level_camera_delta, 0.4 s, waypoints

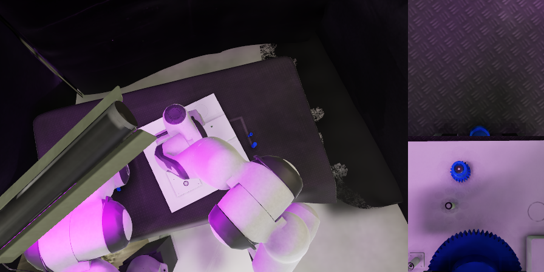R -91 1167 257, -1 100 -1, 90 1 44, 33. L -343 1238 167, 0 100 0, 90 0 44, 28. Camera 1257, 0 98 21, 100 0 0

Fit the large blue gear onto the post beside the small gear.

R481512496501499499467 L500500500500500500501
